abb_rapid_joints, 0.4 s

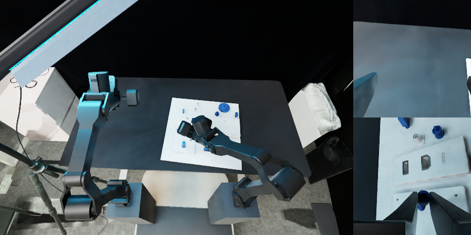R joints 37 80 35 0 6 55, 295 -46 68, 62 34 -70, -15 -83 -54, 9. L joints 0 69 74 -44 0 0, 352 252 284, 78 0 -63, 0 -100 0, 86. Camera -134 4 867, 54 2 -84, 0 -100 -2
T_ROB_R: MoveAbsJ [37.3,80.2,34.6,0.4,6.0,55.4], vmax, fine, tool0;
T_ROB_R: g_MoveTo 9.0;
T_ROB_L: MoveAbsJ [0.1,69.2,73.8,-43.7,-0.3,0.1], vmax, fine, tool0;
T_ROB_L: g_MoveTo 85.8;

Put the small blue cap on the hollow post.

T_ROB_R: MoveAbsJ [40.8,77.2,28.3,8.2,10.7,34.5], vmax, fine, tool0;
T_ROB_R: g_MoveTo 0.0;
